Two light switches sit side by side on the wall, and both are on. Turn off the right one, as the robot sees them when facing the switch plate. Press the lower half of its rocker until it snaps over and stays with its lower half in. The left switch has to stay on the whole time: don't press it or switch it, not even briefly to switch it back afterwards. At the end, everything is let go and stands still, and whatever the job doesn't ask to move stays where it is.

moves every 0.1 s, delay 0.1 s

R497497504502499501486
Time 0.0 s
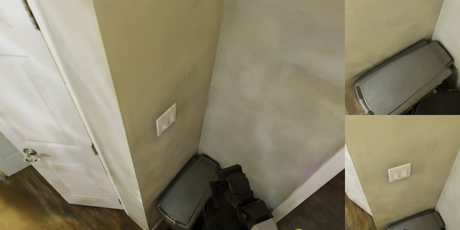C553 R543750344476571566594500533073

R495494509504497503486
R488487520508494506479
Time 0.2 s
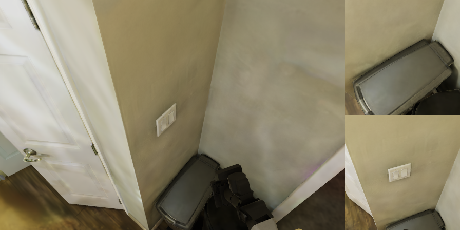C553 R542750345476570567594500533053

R481481529512490509491
R482482528511490508492
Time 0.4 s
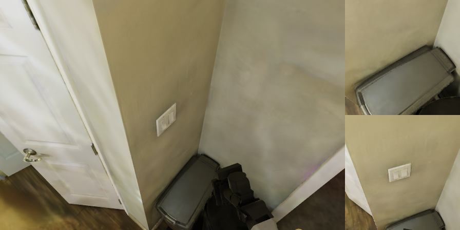C553 R541748347473567569594502535044

R480482532512488509492
R477484534512486509484
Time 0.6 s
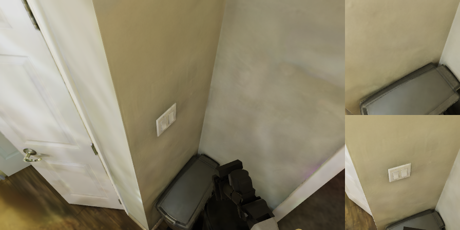C553 R538743352466559573592504539035

R480488530510488507494
R478486532512487508492
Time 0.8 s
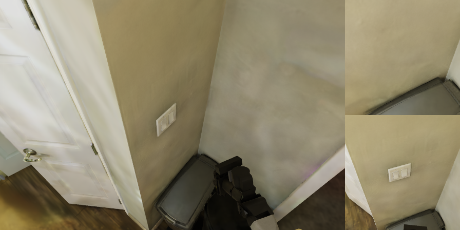C553 R536741355461555574590505543026

R477482534514486509484
R481485530512488508495
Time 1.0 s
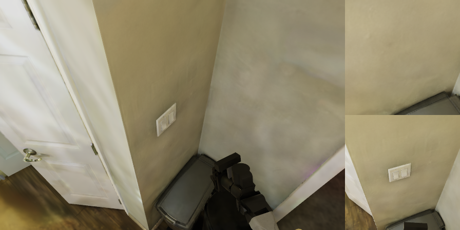C553 R533739359456549575588506548014

R480483533513487508491
R477481534514486509484
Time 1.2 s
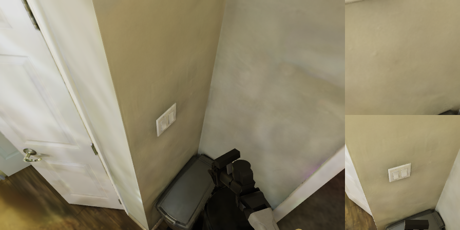C553 R530735364449540576584507553003

R480484530512487508500
R480483531513487508500
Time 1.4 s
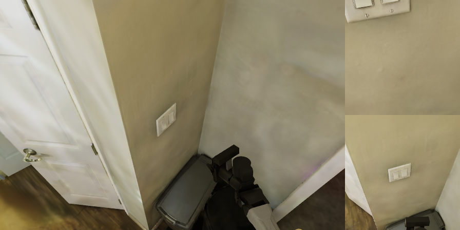C553 R528733368444534576582507557000

R480483530513487508500
R481484528512488508500
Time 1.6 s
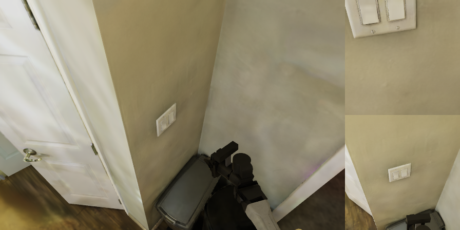C553 R525729373438525574578506563000

R483487526511489507500
R485489522509490507500
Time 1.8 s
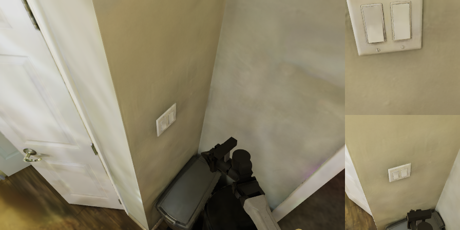C553 R522727377434519573575504567000

R487491520508491507500
R489494518506492506500
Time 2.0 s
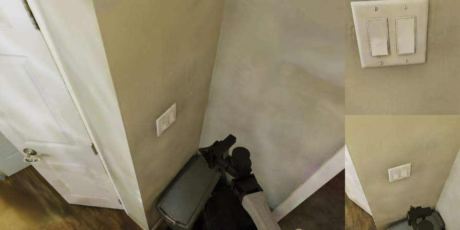C553 R521725380431514571572503569000

R491497515504493505500
R493499513503494504500
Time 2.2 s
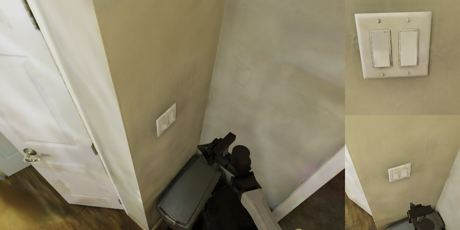C553 R519722382429508569570502572000

R496503509501496503500
R496505509500496503500
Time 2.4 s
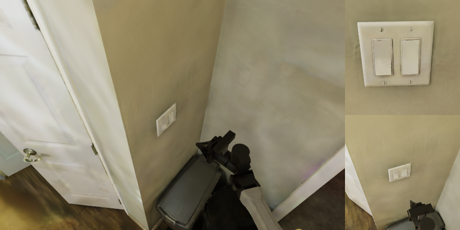C553 R518721383427506569569501573000

R496506510500496503500
R496507512500496503500
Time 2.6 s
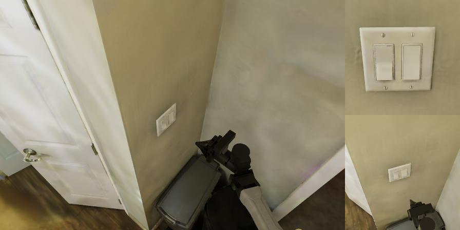C553 R517720384427504568568500573000

R496508512499496502500
R498509510499497502500
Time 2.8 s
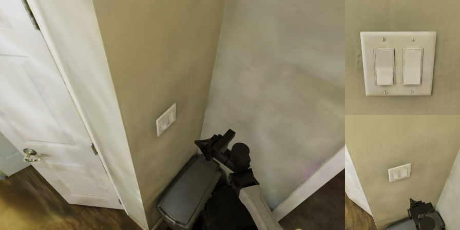C553 R517719385426502567567500574000

R499509507498498501500
R500511505497498501500
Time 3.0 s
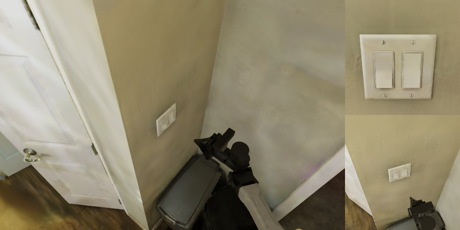C553 R516719386425501566566500575000

R500513505497498500500
R500513505497498500500
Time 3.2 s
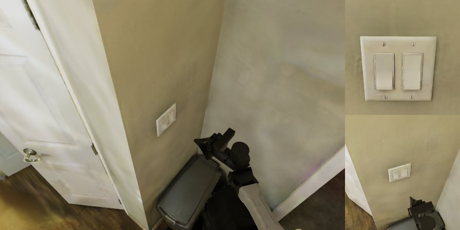C553 R516718386425500566566500575000

R501513505497498500500
R501512505496499500500
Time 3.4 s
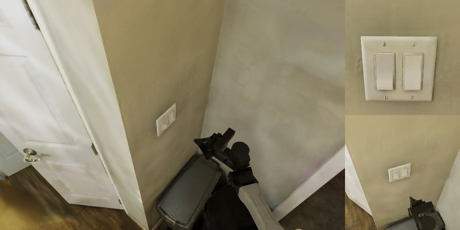C553 R516719386425500566566500575000

R500509503
R499503500
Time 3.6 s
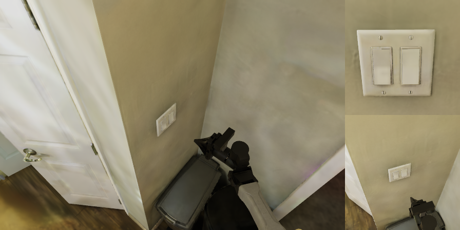C553 R517722387425502566566502575000

hold
hold
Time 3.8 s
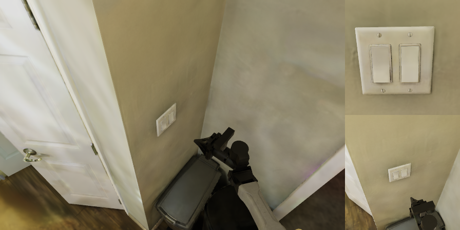C553 R517722387424502565565502576000

hold
hold
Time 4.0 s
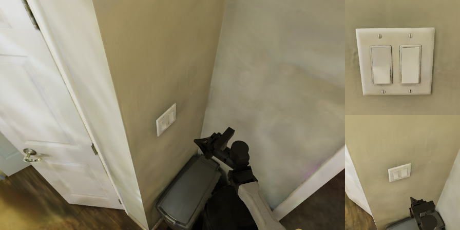C553 R516721387424502565565502576000

hold
R492501507
R484500515
R476501525
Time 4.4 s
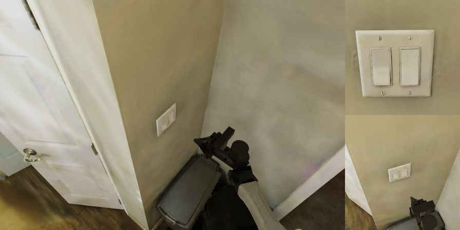C553 R516719389424500565565500576000

R471507531
R474512526495501499500
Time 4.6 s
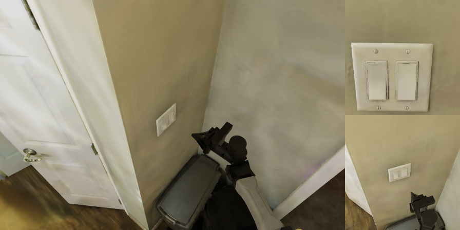C553 R513717393423498564564499577000

R475514528495503499500
R477513530495504499500
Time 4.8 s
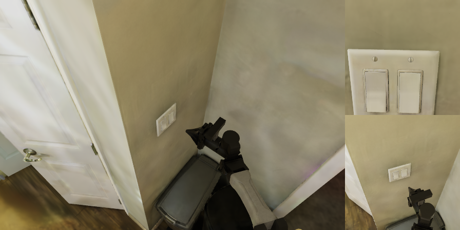C553 R507718398422499563563500578000

R479510528496504499500
R479513524495504498500
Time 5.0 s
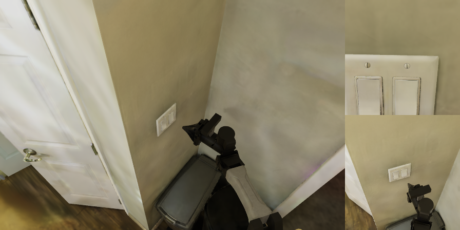C553 R504717401422498563563499578000

R480515519494504498500
R485515515494504498500
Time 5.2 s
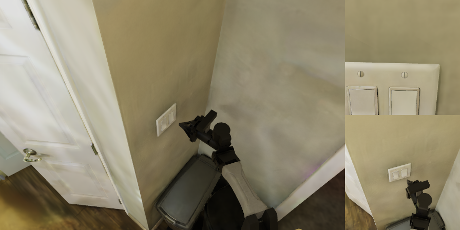C553 R501716405422498563563499578000

R489517512495504498500
R492518510494504498500
